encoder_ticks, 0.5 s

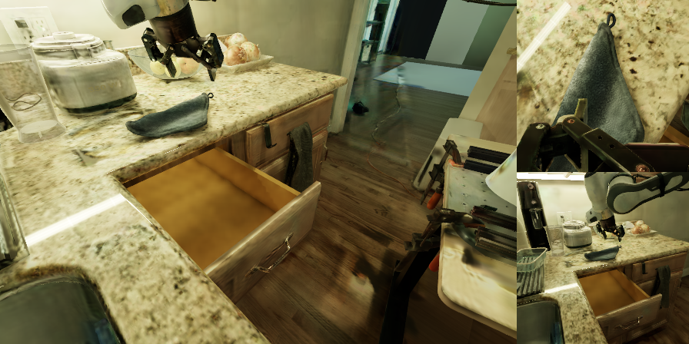R joints 10 48 35 -64 -58 96 -64, 706 275 114, 25 -46 -85, -92 -39 -6, 88. Camera 276 675 261, 44 -68 -59, -84 -54 0
2165,2596,2450,1317,1392,3141,1323,88

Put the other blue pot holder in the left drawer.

2208,2645,2438,1423,1386,3091,1286,88
